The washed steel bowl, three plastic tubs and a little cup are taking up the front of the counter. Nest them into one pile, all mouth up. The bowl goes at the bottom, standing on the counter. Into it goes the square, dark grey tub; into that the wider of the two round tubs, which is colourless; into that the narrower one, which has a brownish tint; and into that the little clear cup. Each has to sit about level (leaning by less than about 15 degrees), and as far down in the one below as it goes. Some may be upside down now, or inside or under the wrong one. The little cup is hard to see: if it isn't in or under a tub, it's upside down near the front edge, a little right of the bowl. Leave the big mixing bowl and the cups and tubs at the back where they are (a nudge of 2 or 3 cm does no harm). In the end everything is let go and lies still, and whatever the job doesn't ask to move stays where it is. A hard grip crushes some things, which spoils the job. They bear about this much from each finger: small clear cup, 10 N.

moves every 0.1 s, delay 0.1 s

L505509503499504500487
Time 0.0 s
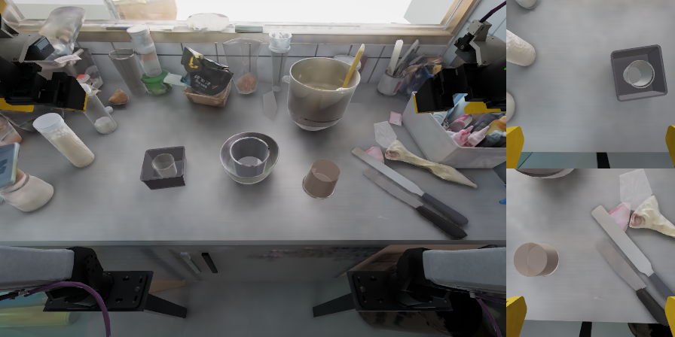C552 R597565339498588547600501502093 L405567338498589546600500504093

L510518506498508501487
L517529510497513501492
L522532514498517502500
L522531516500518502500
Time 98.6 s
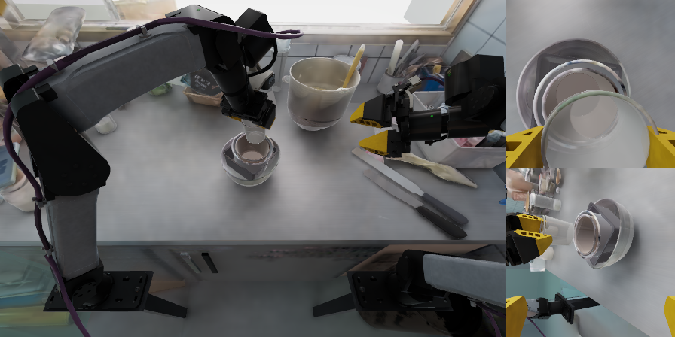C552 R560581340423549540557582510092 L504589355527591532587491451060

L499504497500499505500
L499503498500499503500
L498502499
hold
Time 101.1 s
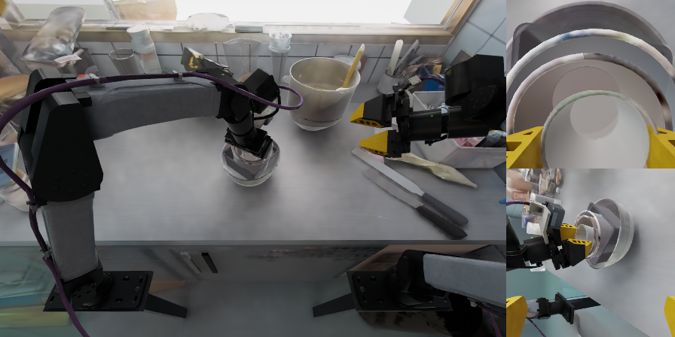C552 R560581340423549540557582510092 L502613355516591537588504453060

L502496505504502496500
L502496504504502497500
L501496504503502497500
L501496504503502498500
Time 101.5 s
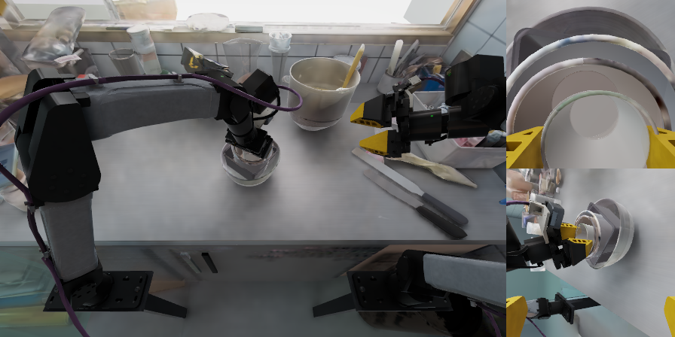C552 R560581340423549540557582510092 L503613355517591539588503453060

L501496503503502498500
L500496503503502498500
L500496503502501498500
L500496503
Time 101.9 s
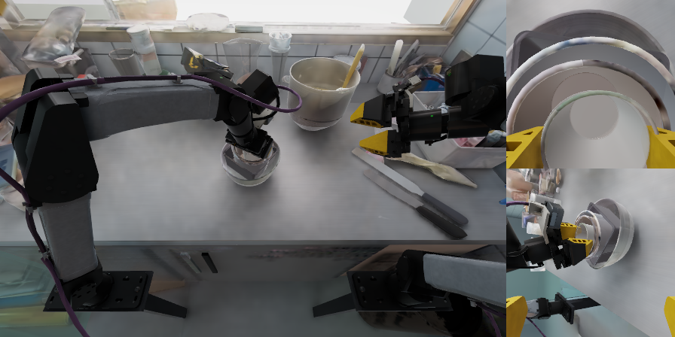C552 R560581340423549540557582510092 L503613356518590540588503453060

L500496502
L500497501
L501497501
L501497500
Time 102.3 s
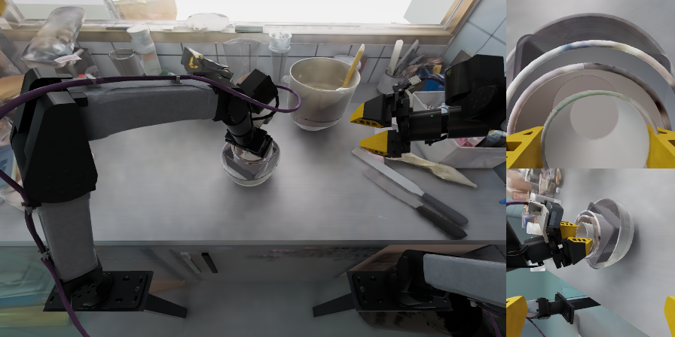C552 R560581340423549540557582510092 L503613356519590540588503452060

L500497500
L500497500
L501497500
L501497499
L501497499
L501497499
L501497499
L501497499500500499509
L500498500500500500509
L500498500500500500506
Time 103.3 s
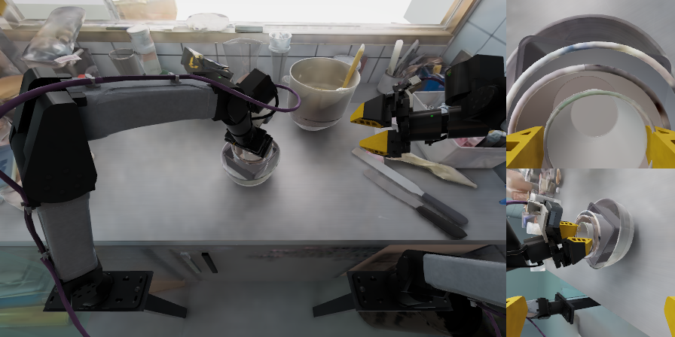C552 R560581340423549540557582510092 L502612356519589541588503452065

hold
hold
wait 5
L500492500
L500483500
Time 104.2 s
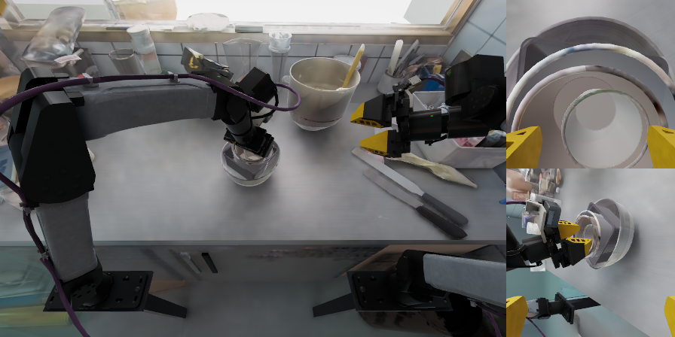C552 R560581340423549540557582510092 L503611356519589541588503452068

L499473498
L496469495
L484467484
L475462474
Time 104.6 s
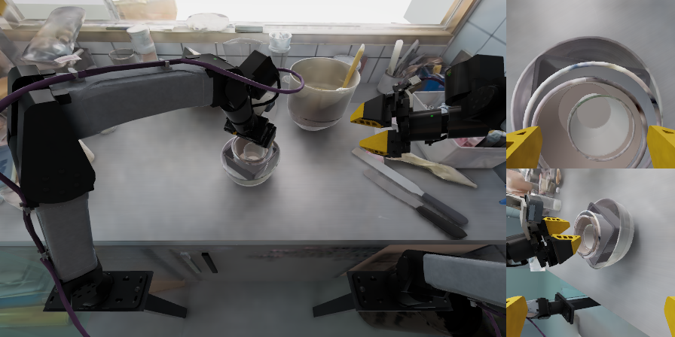C552 R560581340423549540557582510092 L503603357521588542588502452068

L467462466
L465463463
L474481472
L484501481497500504500
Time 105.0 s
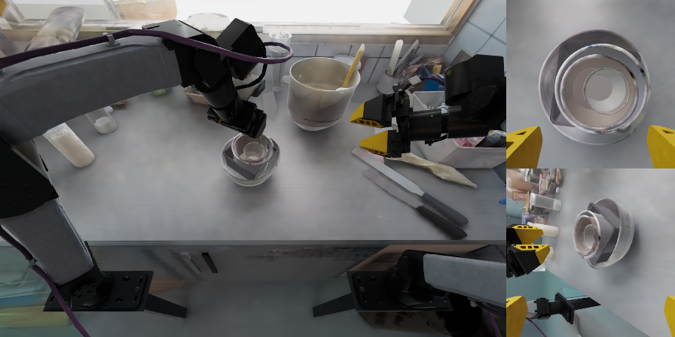C552 R560581340423549540557582510092 L495587350523587544588501453068

L493515490496500505500
L496520493495500505500
L497518494496500504500
L498516495497500504500
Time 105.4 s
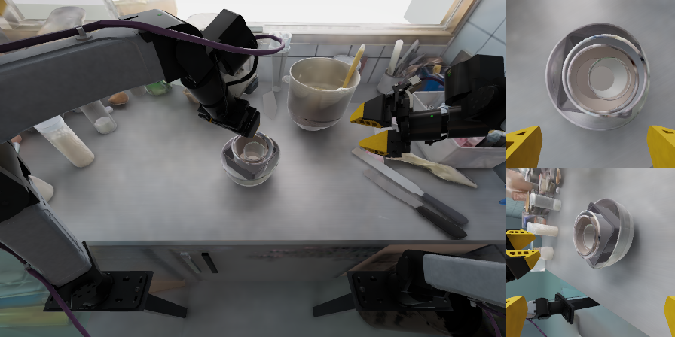C552 R560581340423549540557582510092 L493585347522587543588501452068

L499513496497500503500
L500507498
L501505499
L501505499
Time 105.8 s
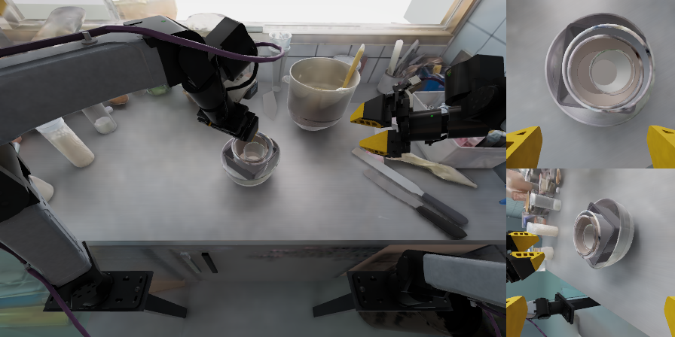C552 R560581340423549540557582510092 L492588347520589542588502452068

L501504499
L502503500
L501503500
L501503501
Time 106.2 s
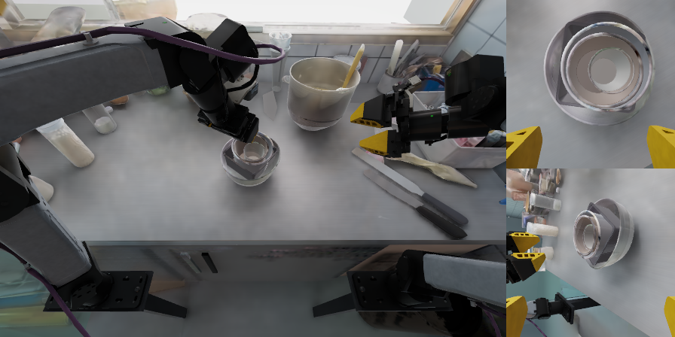C552 R560581340423549540557582510092 L492588346520589541588502452068

L500502501
hold
hold
hold
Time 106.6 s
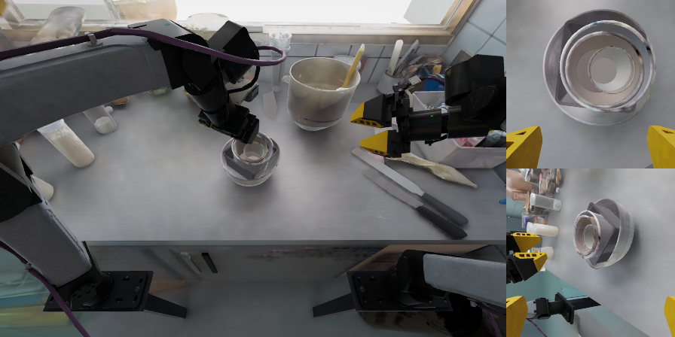C552 R560581340423549540557582510092 L492589346520589541588503452068

hold
hold
hold
hold
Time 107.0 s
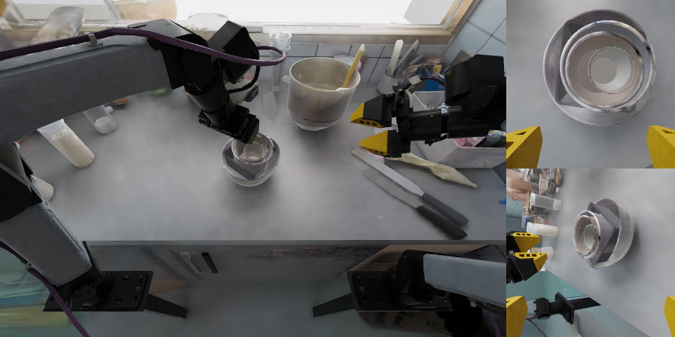C552 R560581340423549540557582510092 L492589346520589541588503452068

hold
hold
hold
hold
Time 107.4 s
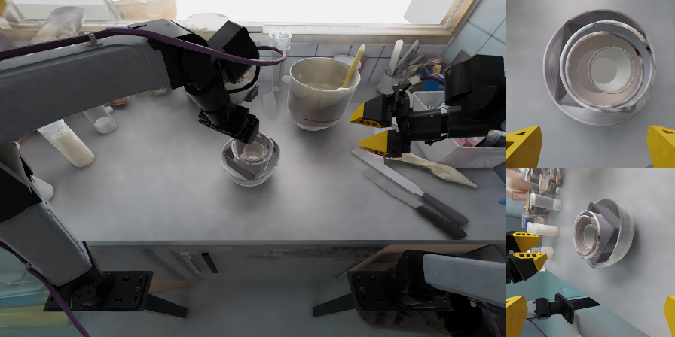C552 R560581340423549540557582510092 L492589346520589541588503452068

hold
hold
hold
hold
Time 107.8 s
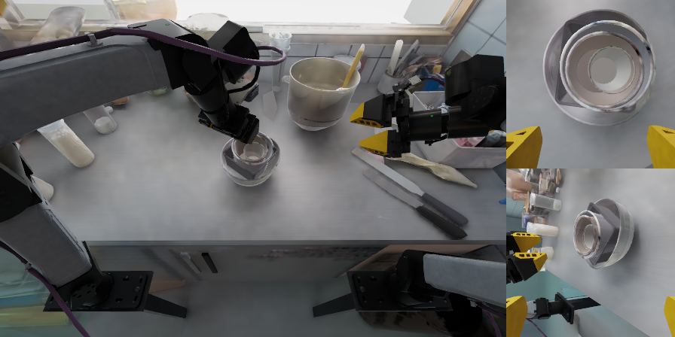C552 R560581340423549540557582510092 L492589346520589541588503452068

done
